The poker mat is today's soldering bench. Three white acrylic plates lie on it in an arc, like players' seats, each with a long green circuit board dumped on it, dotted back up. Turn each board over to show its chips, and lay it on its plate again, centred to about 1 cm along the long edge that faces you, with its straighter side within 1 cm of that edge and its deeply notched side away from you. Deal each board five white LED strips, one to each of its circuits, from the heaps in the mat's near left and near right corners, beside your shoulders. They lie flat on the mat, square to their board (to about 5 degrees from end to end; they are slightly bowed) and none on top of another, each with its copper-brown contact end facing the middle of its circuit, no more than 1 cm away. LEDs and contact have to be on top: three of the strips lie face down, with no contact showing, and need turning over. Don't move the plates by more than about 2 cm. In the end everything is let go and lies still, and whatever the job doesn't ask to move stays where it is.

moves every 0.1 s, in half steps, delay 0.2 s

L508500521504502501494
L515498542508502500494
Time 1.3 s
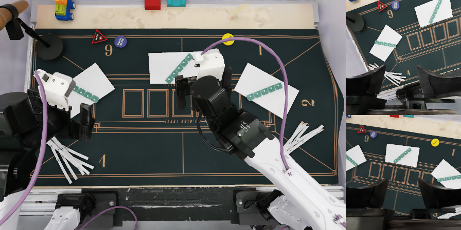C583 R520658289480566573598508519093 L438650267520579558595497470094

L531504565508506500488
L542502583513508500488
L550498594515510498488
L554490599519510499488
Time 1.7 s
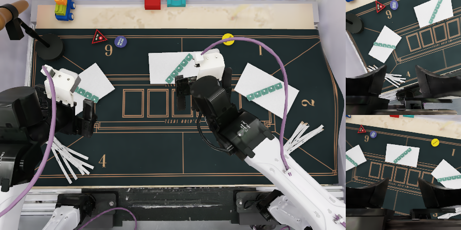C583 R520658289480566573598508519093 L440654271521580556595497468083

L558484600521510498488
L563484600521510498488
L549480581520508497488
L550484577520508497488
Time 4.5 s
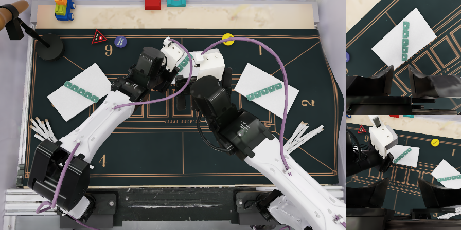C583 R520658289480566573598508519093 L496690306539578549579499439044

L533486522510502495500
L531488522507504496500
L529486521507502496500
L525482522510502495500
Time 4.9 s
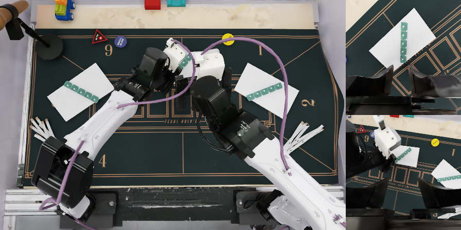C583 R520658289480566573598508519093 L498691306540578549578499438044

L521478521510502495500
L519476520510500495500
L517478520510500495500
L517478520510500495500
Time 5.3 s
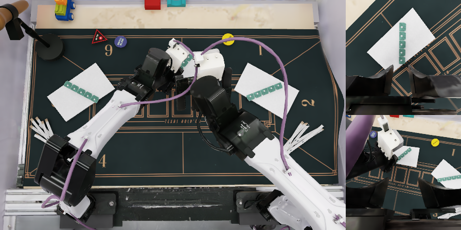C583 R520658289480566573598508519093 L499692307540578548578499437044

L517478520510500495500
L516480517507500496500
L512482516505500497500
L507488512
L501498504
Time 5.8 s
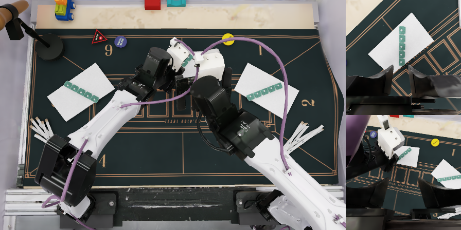C583 R520658289480566573598508519093 L501690308541576550578500437044

L497506497
L497508497
L497506497
L497504497
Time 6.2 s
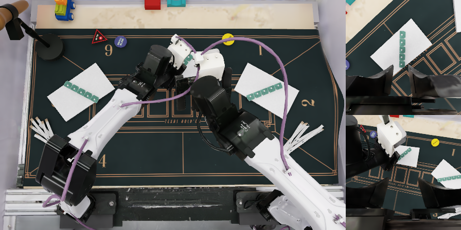C583 R520658289480566573598508519093 L502689310542575552578500437044

L497502497
L497502497
L497502497
L497502497
L497502497
R494500500502490499494 L500502500502500499500
R489498501502480499494 L503504505
R485498500506466495488 L505514506505502497500
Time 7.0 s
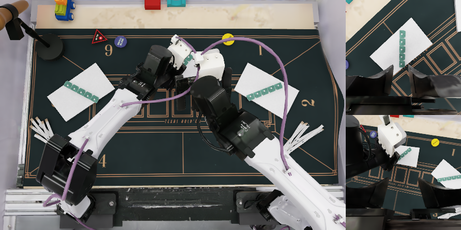C583 R520658289480566573598508519092 L501689309542575551578500437044

R482492503510454495488 L506526508507502496500
R486488506514448494488 L505540506507502496500
R486482506518442495488 L502554499
R484472506524440497488 L500556494500502500500
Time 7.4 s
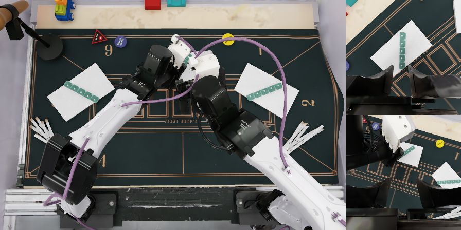C583 R519661288473568568595506532077 L502690311543573553578500437044

R482462503527440500488 L500552494
R482454505533440501491 L500542494499502502500
R482452505535442502494 L498538493
R484454506537442502500 L498532493498502501500
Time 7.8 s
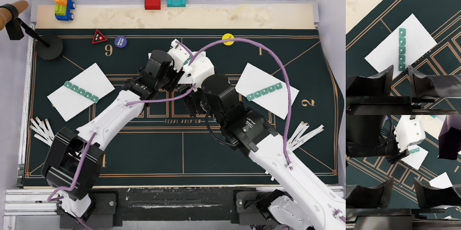C583 R519664288462568562586501552063 L502696310543574553578500437044

R482454505537442501500 L498528491
R482452505539442501500 L498522493
R482450503543444502500 L498518493
R483448501544444505500 L498514493
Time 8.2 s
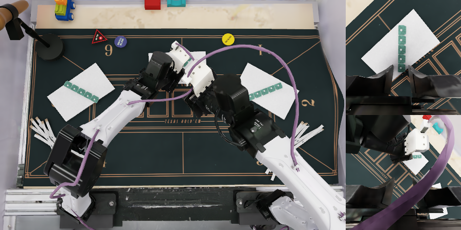C583 R519663287447563556568493573057 L502700310542574552578500437044

R484446499546446505500 L498514493
R483442501548446506500 L498514493499502502494
R482442499548448506500 L498514493499502502494
R483442495550448506500 L498514493499502502488
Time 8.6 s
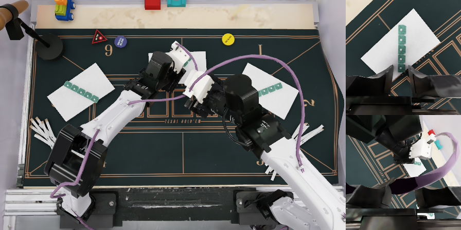C583 R518662287435557550550482585057 L502700310542574552578500437043

R485442494552448507500 L500512494499502502488
R486440492552450507500 L501506496500502500488
R486438490554450507500 L499506498499502502488
R485438487556452508500 L497506497499502502488
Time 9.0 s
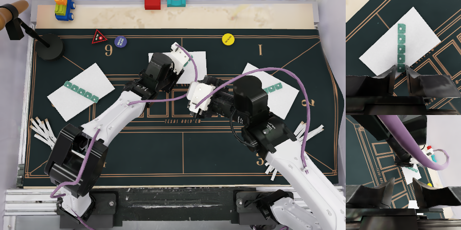C583 R518659286424549544531468590057 L502701310543574552577500437028

R486440483556452508500 L497506497499502502488
R489440482556454508500 L497502497499500502488
R489438480558454509500 L498498499499500502494
R492440479558456509500 L499490502502500501494
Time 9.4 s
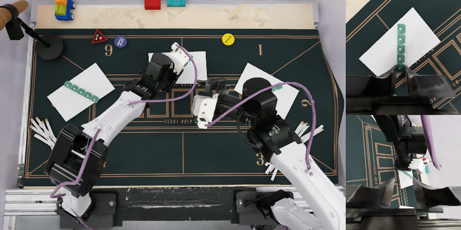C583 R518657285417541537516454587057 L502701310543574552577500436023

R491440474558456509500 L501480504502500499494
R491440472559458511500 L501468502502500499504
R494442469559458511500 L501456502
R495442467559460511500 L500444500
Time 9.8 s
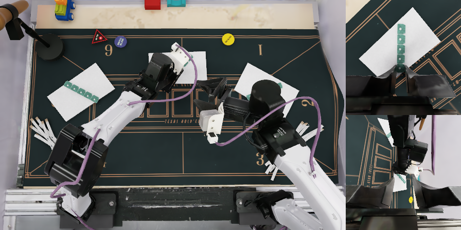C583 R518653283410533529502437577057 L502701310543574552577500436023

R497442466559460511500 L499432498500500500500
R499442462559460511500 L499422502
R500446458559462513500 L504412507504500499500
R500448456559462513500 L507414512507500496500
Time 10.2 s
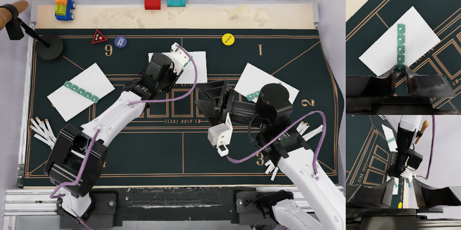C583 R518648280405524520492419558057 L502701309542575551577500436023

R501450452559464513500 L508418515510500495500
R503450455557466512500 L510418517512500493500
R505454456552470513500 L511420518513500491500
R505460460545474511500 L511420520513500491500
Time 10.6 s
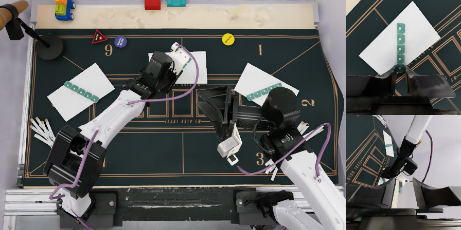C583 R519645275402516510489408537057 L501700308541578548577499436023

R503468470533480510500 L511420520513500491500
R502472471529482508500 L513424520513500491500
R504474472527484508500 L511440518512500493500
R507478471527484508500 L506472508506500495500
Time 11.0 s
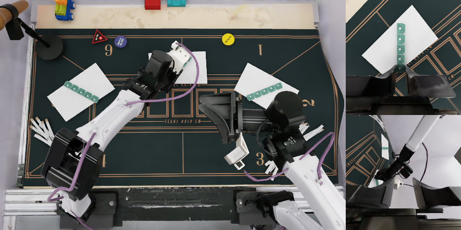C583 R520641271401511503490402519057 L501695308541576550577500436023

R507478475523486507500 L500506500
R506482479517490505500 L499520496
R507486483512492503500 L499520496
R506490485508494502500 L499520496
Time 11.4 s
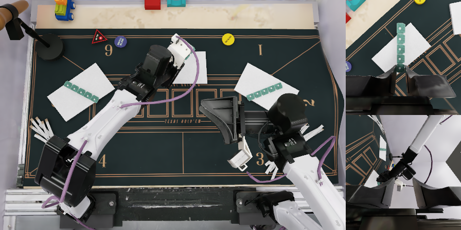C583 R520640269400508500492401511057 L502687311544572554577501436023

R504490487506494502500 L499520496
R501492488504496501500 L499520496
R501492488 L499520496
R501494488 L499518496
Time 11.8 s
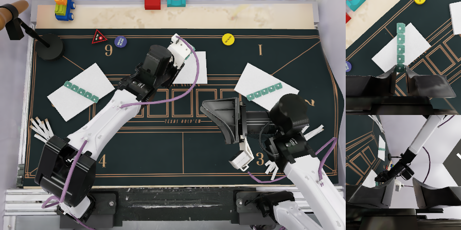C583 R521639269400508499492400506057 L502687311544572554577501436023

R501494490 L499518496
R502500492 L499514498
R501504496 L499510498
R500504500 L501504498
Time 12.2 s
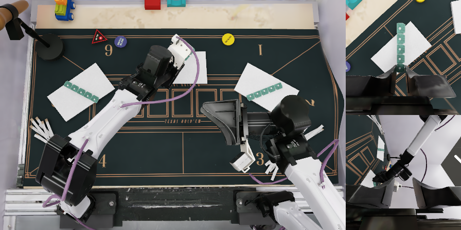C583 R521638268400507497493400504057 L502689311543573553577501436023

hold
hold
hold
L509494498498498491500
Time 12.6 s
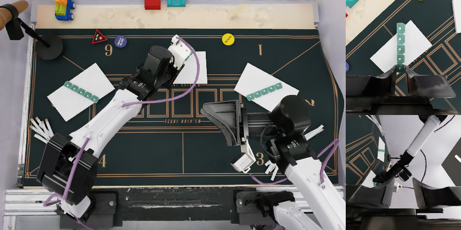C583 R521638267400507497493400505057 L502689310543573553577500436023

L517486499497494480500
L526476497495490467500
L530464496492486456500
L533448493492486450500
L535430494492484443500
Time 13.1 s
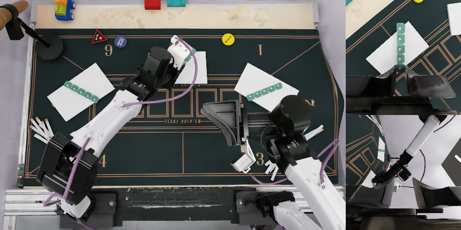C583 R521638267400507497493400505057 L505690309548571551578493438023

L528412496493484440500
L525394499495484438500
L521382500496486436500
L521378498496488436500
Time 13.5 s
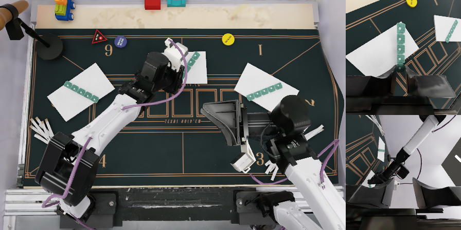C583 R521638267400507497493400505057 L509691305559566548578471445023

L518380489491492437500
L515384484489494438500
L511382478488496440500
L508380473488498440500
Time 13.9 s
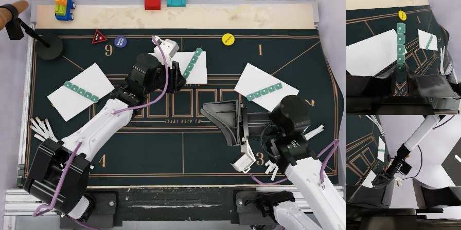C583 R521638267400507497493400505057 L512682302571552547571447453023

L505378468486500440500
L502376465486502440500
L496376457484506441500
L491376452483510443500
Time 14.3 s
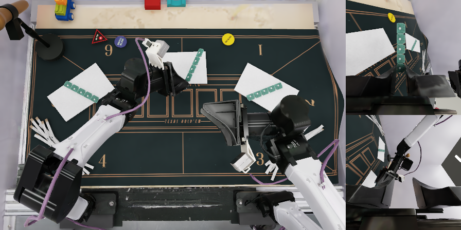C583 R521638267400507497493400505057 L513673297581539544556426462023

L487376444483512445500
L483378439482516447500
L478382431479518450500
L472386425479522452500
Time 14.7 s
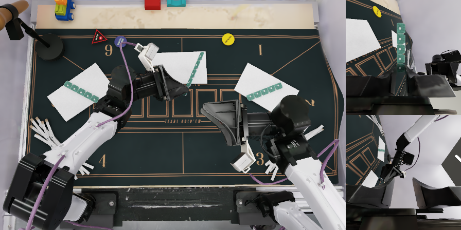C583 R521638267400507497493400505057 L513663289590524537535411472023

L467392420477524458500
L464398417478526460500
L469414435486520471500
L468424432486522475500
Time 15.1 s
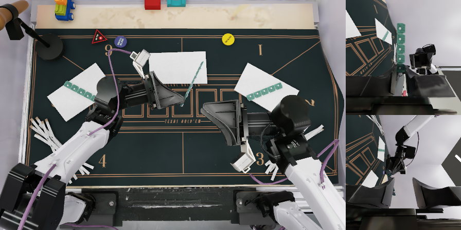C583 R521638267400507497493400505057 L510653279596510526514402485023

L467432436487520480500
L465440434487520482500
L472450454492514485500
L474456461495512488500
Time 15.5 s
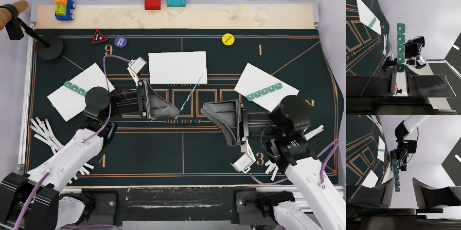C583 R521638267400507497493400505057 L506646269599501515502400495023

L475462465496508491500
L475466465496508493500
L475466470498506493500
L480466475500504494500
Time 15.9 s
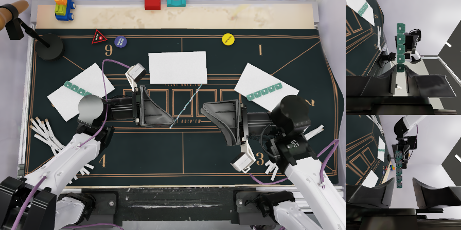C583 R521638267400507497493400505057 L503643263600497508497400502023

L481472480500502494500
L482474482499502496500
L482478484
L481482486499498496500
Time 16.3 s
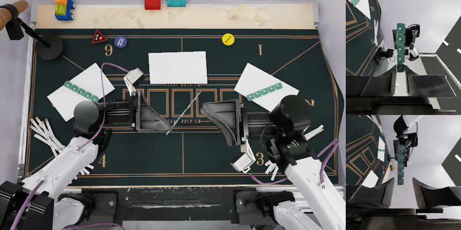C583 R521638267400507497493400505057 L502642259600496504496400506023

L482482491
L485482496503496497500
L489480501505494497500
L491480502505494497500
